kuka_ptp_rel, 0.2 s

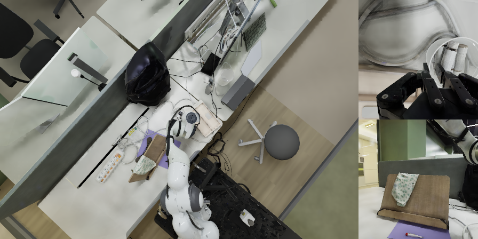R joints -24 52 -27 -87 38 134 24, 515 -508 84, 12 1 -99, 99 -4 12, 22. Camera 484 -412 1295, 4 -5 -100, -77 -64 0

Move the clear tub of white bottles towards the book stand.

PTP_REL {A1 -0.13, A2 0.58, A3 0.22, A4 0.31, A5 0.19, A6 0.29, A7 -0.06}
GRIP(22.0)
